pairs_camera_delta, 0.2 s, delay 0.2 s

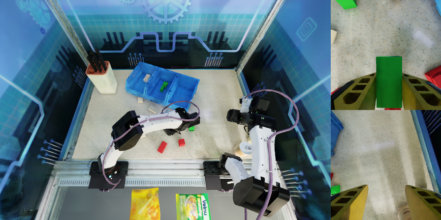R 375 34 755, 10 -6 99, 98 17 -9, 61. L 26 105 841, -25 19 95, 79 -53 31, 31. Camera 847, 0 -50 -87

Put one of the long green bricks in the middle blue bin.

R: position x=+0 y=+0 z=+0 rotation rx=-0.1 ry=-0.1 rz=+0.0 grip=-1 | L: position x=-6 y=+1 z=-11 rotation rx=-0.3 ry=+0.4 rz=+1.2 grip=-31
